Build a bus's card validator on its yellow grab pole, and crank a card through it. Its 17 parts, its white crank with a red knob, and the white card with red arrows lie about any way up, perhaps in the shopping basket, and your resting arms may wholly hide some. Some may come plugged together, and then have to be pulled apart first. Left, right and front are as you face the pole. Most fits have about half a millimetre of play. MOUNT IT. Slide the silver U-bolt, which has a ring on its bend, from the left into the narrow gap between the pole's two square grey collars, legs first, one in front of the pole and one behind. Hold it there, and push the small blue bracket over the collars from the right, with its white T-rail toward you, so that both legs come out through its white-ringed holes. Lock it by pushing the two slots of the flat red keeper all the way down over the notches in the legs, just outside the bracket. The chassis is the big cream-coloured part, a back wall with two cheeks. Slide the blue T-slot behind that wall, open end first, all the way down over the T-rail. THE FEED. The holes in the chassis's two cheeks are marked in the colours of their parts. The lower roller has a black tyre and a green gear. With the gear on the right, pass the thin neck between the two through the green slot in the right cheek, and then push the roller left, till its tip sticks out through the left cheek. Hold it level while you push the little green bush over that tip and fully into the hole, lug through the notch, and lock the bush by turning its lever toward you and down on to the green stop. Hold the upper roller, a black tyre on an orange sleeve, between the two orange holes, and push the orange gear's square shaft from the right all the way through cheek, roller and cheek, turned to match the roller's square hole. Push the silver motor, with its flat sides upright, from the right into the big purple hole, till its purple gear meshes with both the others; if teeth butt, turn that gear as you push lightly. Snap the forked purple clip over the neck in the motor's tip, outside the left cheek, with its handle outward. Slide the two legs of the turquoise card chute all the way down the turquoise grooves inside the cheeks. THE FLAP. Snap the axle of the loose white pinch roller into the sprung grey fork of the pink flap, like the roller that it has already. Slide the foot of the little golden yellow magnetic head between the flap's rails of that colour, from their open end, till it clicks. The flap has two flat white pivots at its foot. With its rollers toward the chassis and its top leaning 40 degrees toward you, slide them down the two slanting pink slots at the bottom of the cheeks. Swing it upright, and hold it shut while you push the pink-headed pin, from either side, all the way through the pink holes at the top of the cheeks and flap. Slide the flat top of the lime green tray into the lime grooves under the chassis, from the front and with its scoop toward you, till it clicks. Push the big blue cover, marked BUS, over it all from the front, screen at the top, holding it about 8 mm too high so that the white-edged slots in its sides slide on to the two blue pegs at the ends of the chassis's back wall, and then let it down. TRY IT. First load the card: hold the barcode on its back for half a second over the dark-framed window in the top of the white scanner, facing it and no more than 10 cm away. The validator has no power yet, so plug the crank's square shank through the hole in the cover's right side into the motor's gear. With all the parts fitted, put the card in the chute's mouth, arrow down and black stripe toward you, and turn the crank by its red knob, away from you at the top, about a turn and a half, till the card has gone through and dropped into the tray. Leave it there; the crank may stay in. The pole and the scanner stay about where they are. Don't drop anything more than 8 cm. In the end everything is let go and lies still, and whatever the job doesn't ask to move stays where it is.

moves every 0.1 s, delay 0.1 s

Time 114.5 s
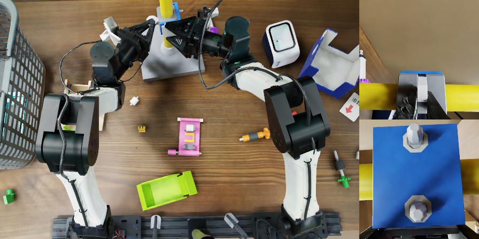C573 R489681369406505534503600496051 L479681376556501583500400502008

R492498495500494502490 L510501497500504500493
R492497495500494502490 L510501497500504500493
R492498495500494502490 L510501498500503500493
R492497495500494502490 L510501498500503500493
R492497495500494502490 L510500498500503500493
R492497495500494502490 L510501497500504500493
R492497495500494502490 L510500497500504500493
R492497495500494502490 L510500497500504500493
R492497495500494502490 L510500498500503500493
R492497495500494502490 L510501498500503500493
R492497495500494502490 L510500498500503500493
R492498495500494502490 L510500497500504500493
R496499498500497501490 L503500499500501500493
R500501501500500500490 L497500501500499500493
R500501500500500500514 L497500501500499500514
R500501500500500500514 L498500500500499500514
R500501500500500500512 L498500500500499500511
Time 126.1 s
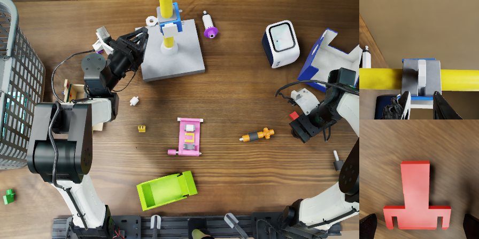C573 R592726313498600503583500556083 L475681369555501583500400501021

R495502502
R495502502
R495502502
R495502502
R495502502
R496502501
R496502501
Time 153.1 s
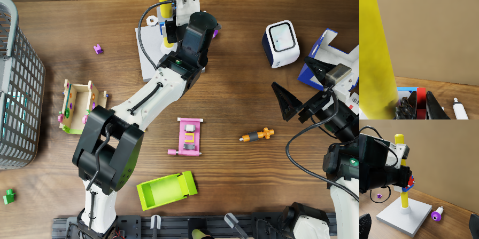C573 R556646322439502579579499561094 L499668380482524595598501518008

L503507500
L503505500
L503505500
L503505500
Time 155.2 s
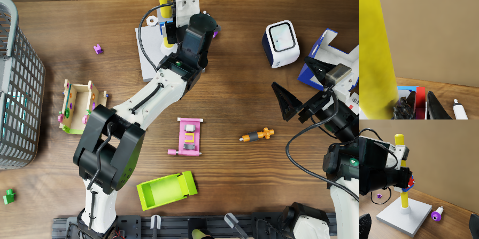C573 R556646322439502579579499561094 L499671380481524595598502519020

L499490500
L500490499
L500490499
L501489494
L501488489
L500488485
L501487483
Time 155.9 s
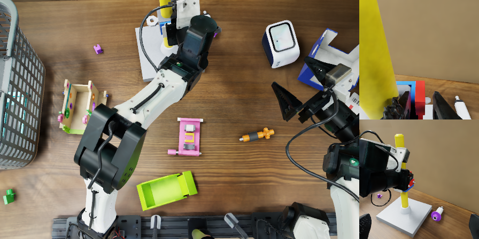C573 R556646322439502579579499561094 L499671379482525595598503518020

L502486484502499498500
L502485485503499498500
L501483486503499498500
L501482486503499498500
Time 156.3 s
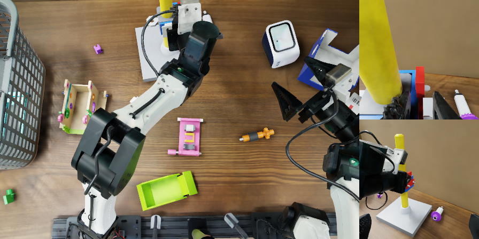C573 R556646322439502579579499561094 L500671375482526595598504518020

L500481487504499497500
L499480490504499497500
L499480493504499497500
L499480495504499497500
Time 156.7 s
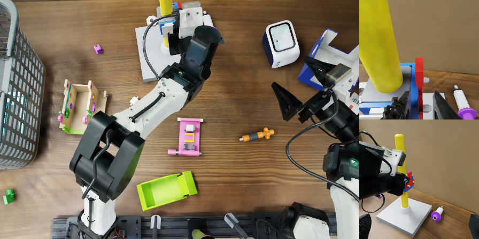C573 R556646322439502579579499561094 L500672373482527595598504518020

L499480495504499497500
L499480495504499497500
L499480495504499497500
L499480496504499497500
L498482497504499498500
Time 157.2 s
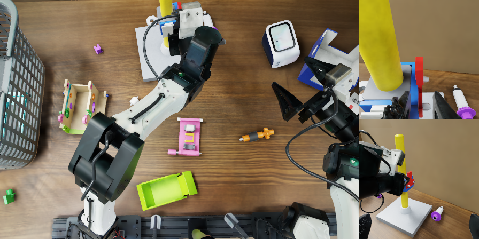C573 R556646322439502579579499561094 L501670372482526595598503518020

L498488499503499499500
L499495500
hold
hold
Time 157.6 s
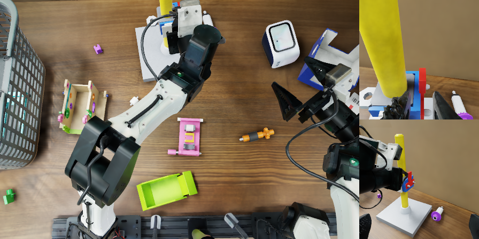C573 R556646322439502579579499561094 L500667372481524595598501519020

hold
hold
L501502500
L501502500
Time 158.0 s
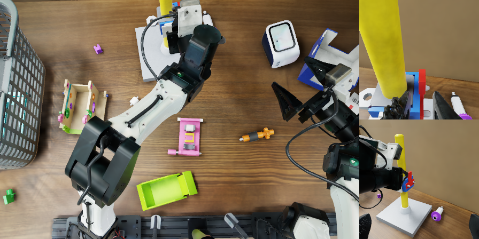C573 R556646322439502579579499561094 L500666372481523595598501519020

L500502500
L500502501
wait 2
L502487495498502503500
L504473490496505505500
L493464486494505505500
L482450486497505503500
L472447487498504501500
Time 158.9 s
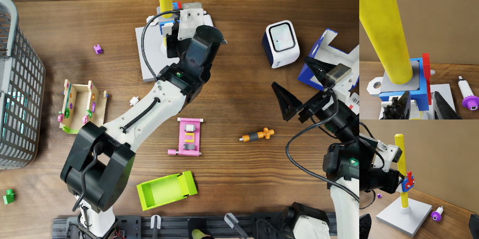C573 R556646322439502579579499561094 L498665366482533593598513515020

L478459493500503500500
L474472493498502500500
L472483489494503502500
L464484485492502503500
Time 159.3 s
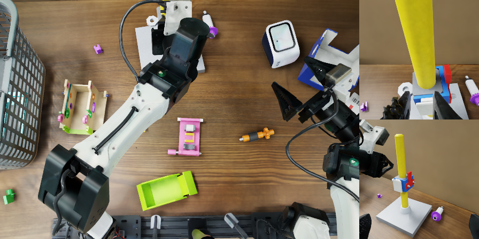C573 R556646322439502579579499561094 L490657362482537591598517512020

L473484489496502501500
L474489487496502500540
L472499482492502502540
L465503478490502503540
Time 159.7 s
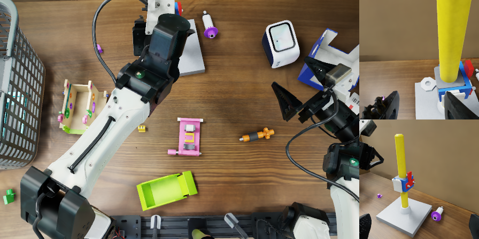C573 R556646322439502579579499561094 L480653356481543588597520511060

L475498485494501501528
L476497483495501500516
L474503479492502500500
L466506473490501501500
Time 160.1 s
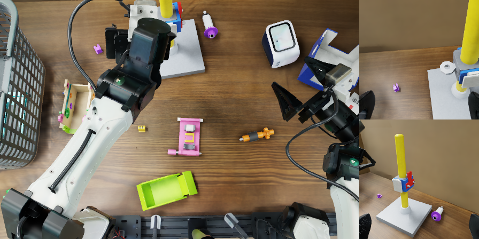C573 R556646322439502579579499561094 L471653350479549585597524510087

L476500482494501499500
L479501481494501499500
L478508477491502500500
L471512471489501500500
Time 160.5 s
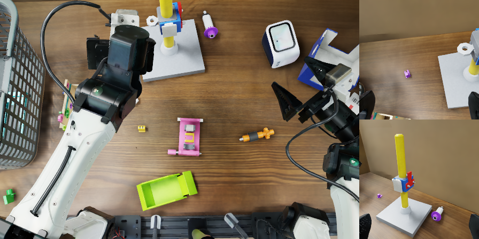C573 R556646322439502579579499561094 L462654342478556580596526508087

L480506480493501499500
L481507480492501499500
L479513476488501499500
L473517471485501499500
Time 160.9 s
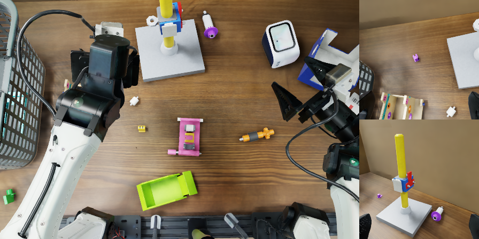C573 R556646322439502579579499561094 L454657334477564573596528506087

L483510481491501498500
L484511482489501497500
L481518478483501497500
L483515482485501497500
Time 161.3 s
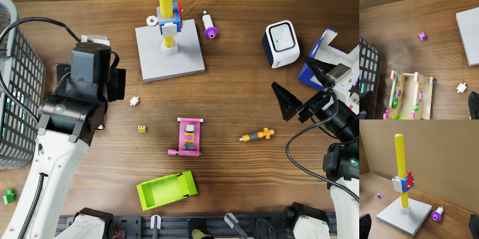C573 R556646322439502579579499561094 L446663325476575561596528503087

L486511491486501495500
L486512496484501494500
L483517507481501493500
L485521517480501492500
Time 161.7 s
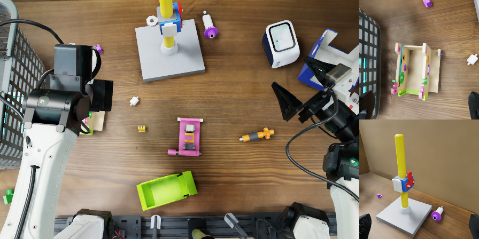C573 R556646322439502579579499561094 L439669321477586545597526500087

L487524526482502491500
L488526529484502490500
L489524527486502491500
L489526525488501491500
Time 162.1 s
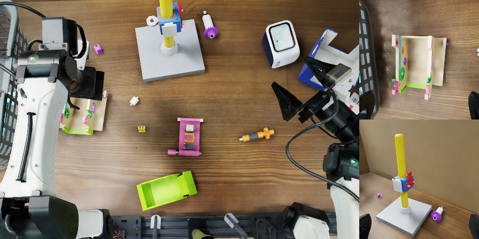C573 R556646322439502579579499561094 L433678328482595525598519495087

L489528524489500491500
L487532523488500490500
L491522516492500492500
L492523514493500492500
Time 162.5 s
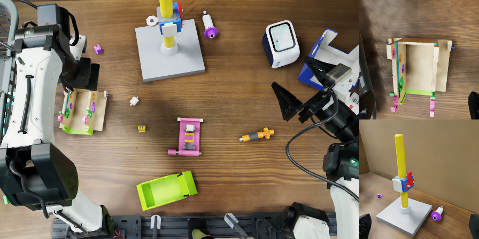C573 R556646322439502579579499561094 L429689334489599512599512494087

L493522512494499492500
L491525513494499492500
L492527509493499493500
L495518508496499494500
